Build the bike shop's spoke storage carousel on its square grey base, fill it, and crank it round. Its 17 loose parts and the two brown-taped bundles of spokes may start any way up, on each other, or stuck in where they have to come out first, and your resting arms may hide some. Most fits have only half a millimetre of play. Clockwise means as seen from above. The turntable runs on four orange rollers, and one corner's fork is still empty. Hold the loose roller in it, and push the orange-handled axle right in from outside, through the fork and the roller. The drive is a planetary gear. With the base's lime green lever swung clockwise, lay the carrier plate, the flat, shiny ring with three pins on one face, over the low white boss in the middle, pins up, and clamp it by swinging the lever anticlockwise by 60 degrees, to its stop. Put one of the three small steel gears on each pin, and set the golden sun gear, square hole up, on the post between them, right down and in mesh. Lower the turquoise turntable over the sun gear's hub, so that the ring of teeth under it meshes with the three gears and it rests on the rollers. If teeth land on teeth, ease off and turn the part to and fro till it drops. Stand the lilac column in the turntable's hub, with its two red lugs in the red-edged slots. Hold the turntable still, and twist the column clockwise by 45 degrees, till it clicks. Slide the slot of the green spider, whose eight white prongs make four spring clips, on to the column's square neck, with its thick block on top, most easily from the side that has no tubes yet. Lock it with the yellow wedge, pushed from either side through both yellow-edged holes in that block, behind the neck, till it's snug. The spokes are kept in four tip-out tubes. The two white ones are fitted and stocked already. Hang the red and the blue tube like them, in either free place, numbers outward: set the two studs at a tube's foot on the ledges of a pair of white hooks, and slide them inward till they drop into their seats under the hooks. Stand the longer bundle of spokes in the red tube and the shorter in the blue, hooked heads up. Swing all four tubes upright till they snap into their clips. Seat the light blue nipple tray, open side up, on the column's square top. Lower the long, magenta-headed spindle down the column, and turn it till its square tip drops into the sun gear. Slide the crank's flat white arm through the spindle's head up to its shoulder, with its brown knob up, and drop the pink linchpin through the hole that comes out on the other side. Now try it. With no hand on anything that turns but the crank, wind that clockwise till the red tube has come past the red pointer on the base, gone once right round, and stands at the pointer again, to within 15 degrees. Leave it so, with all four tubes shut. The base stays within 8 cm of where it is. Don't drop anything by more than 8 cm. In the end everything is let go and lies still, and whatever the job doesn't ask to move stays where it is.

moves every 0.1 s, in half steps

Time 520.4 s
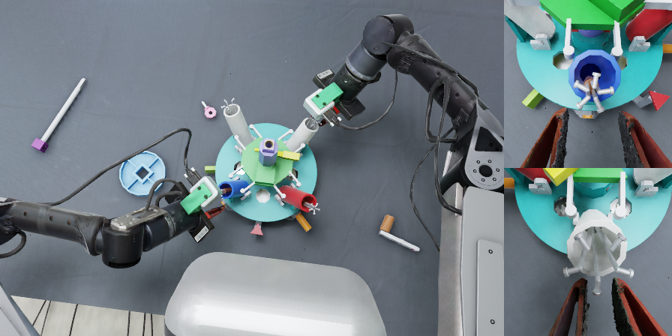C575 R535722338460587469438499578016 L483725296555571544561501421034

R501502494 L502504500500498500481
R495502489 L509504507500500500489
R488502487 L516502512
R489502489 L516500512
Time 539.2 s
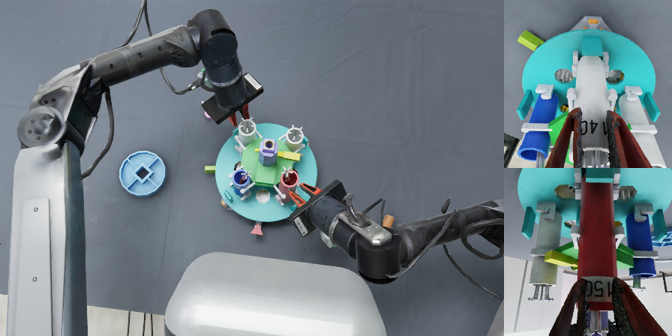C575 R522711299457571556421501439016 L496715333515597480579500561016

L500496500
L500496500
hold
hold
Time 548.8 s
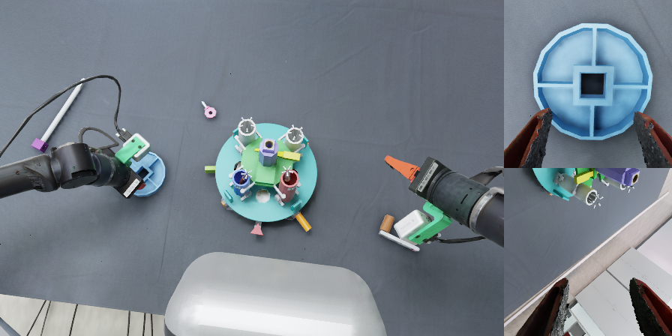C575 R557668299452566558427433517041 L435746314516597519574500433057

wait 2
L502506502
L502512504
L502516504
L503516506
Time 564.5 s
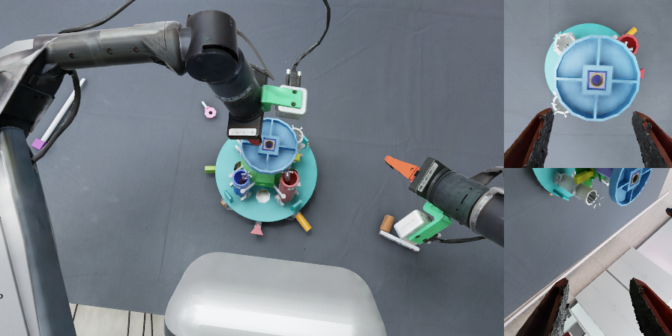C575 R557668299452566558427433517041 L504680318526596495489498401055

L426556618493454495500
L386582641491444495500
L343610646490436499500
L297636640488428503500
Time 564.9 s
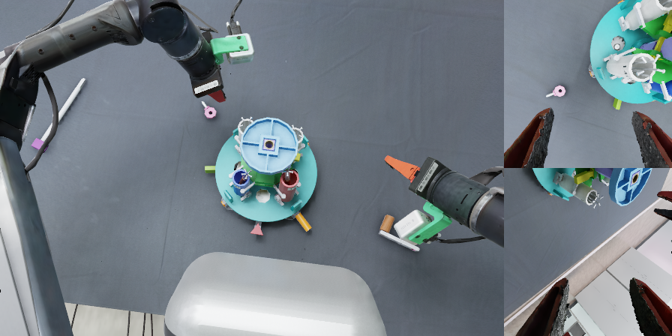C575 R557668299452566558427433517041 L481697347529596501528493404055

L254656615487424510500
L332602561491450509500
L317606534492452513500
L279620521490446519500
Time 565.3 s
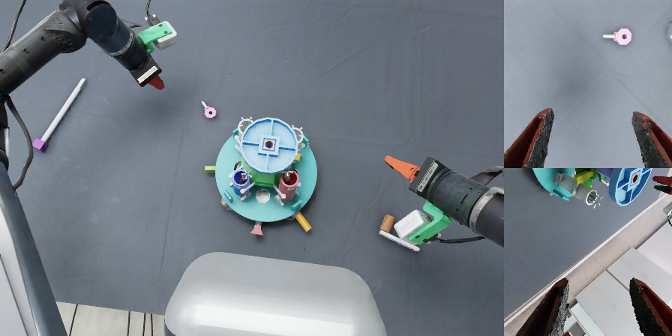C575 R557668299452566558427433517041 L445719360520598505562491422055

L322596510492458515500
L302600478488458518500
L292594465489458522500
L272596447487454526500
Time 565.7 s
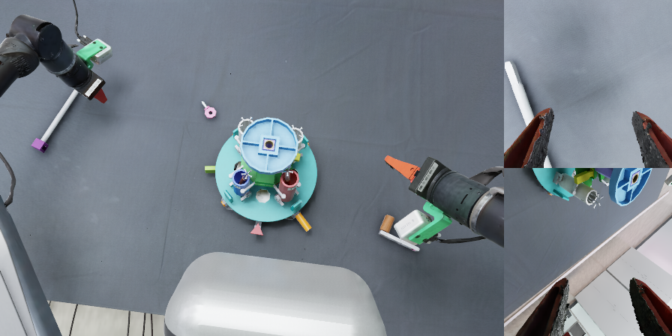C575 R557668299452566558427433517041 L407739357506600501582495444055

L301580436487460522500
L380542456494476515500
L452512484499492506500
L490500499
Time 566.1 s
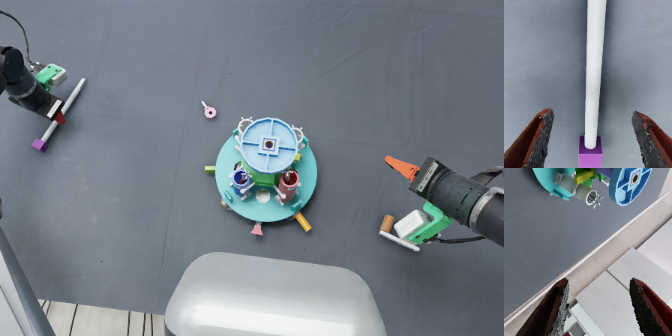C575 R557668299452566558427433517041 L385747348498600495590500456055

hold
hold
hold
hold
L498506502502500500479
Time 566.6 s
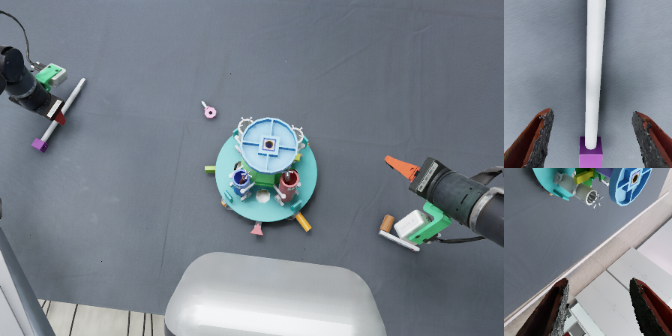C575 R557668299452566558427433517041 L385747349498600496590500456051

L500510502502500500479
L500514500500498500488
L500516498
L502516498
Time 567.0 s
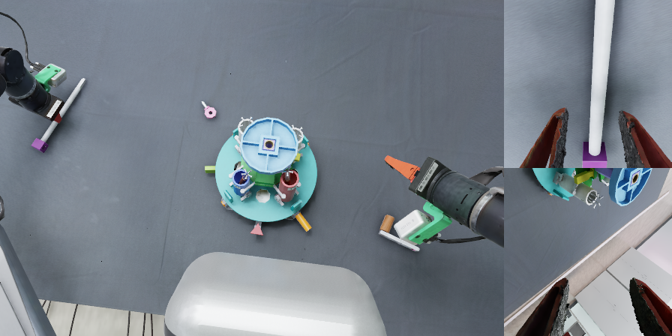C575 R557668299452566558427433517041 L384749349498600497590501457035

L504514498500502498500
L504512500
L504512500
L504512500
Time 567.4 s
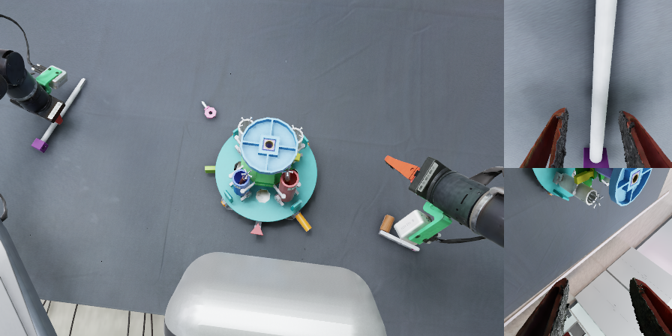C575 R557668299452566558427433517041 L384751349498600497590500456035

L506514499502500498500
L504514498
L503512496
L503512496
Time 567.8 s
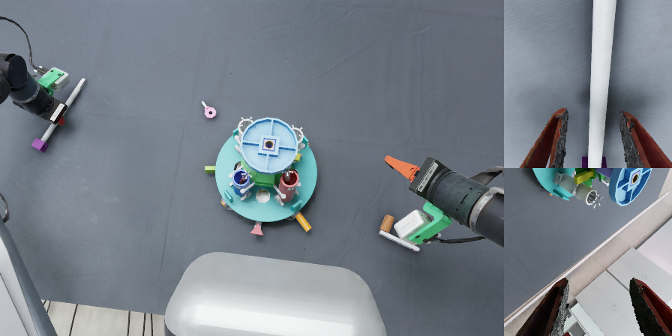C575 R557668299452566558427433517041 L384753349499600498590500456035

L502512498
L502510498
L502508500
L504504500
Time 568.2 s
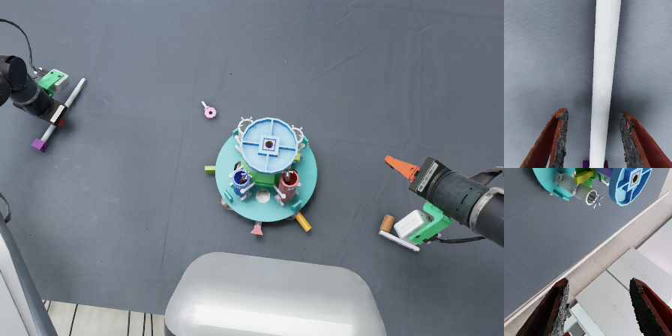C575 R557668299452566558427433517041 L384754349499600498590500456035

L506502499
L506502499
L504502500
L504502500
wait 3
L502500500500500500465
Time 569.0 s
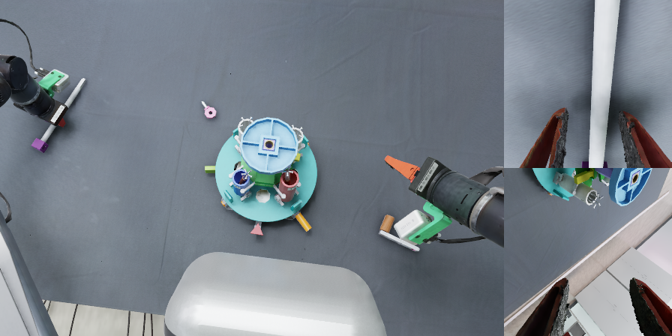C575 R557668299452566558427433517041 L384754349499600498590500456035

L502500500500500500465
L500500500500500500479
L498500500500500500489
L498500500500500500489
L498500500500500500489
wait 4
L500460500
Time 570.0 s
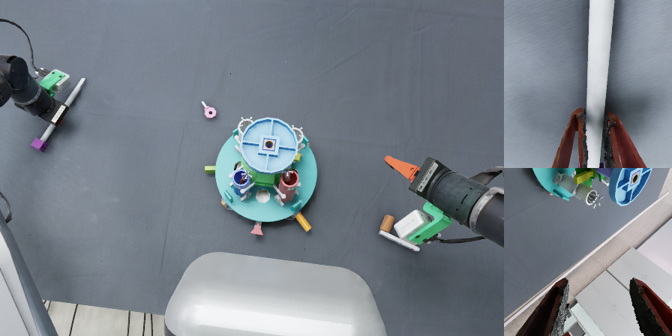C575 R557668299452566558427433517041 L385754349499600497590499456011

L500420500
L495430505
L483460506
L486490498
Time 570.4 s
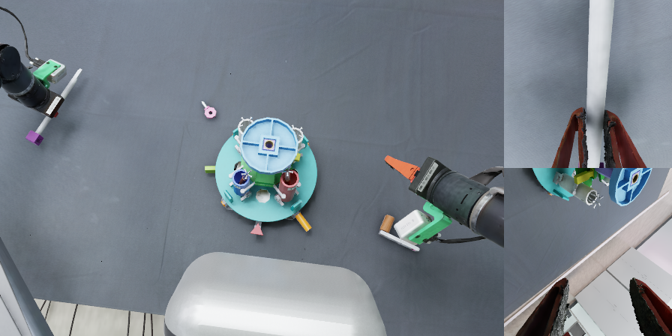C575 R557668299452566558427433517041 L386745350500600498590499456011

L491498495
L494498497
L494498497
L494498499
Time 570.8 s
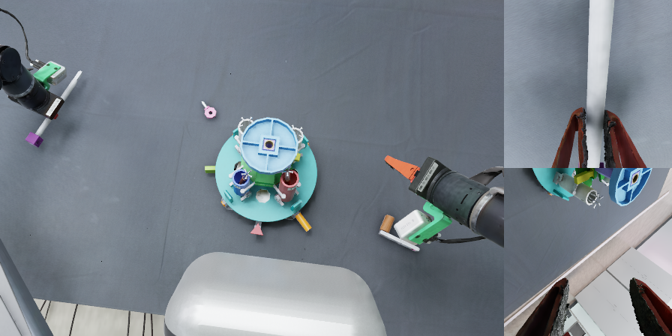C575 R557668299452566558427433517041 L386745349500600498590499456011

L494498499
hold
hold
hold
